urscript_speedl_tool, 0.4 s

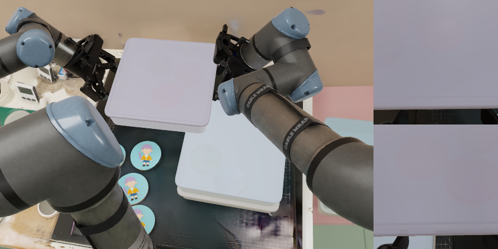R 11 814 593, -56 82 9, 16 0 99, 87. L -263 811 601, 60 80 -9, -16 1 -99, 87. Camera 987, -7 86 50, 100 8 0

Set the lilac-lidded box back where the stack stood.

speedl(in_tool([0.041, 0.034, 0.027, 0.00, 0.00, 0.00]), a=5) # right
rq_move(0) # right
speedl(in_tool([-0.038, -0.032, -0.032, 0.00, 0.00, 0.00]), a=5) # left
rq_move(2) # left
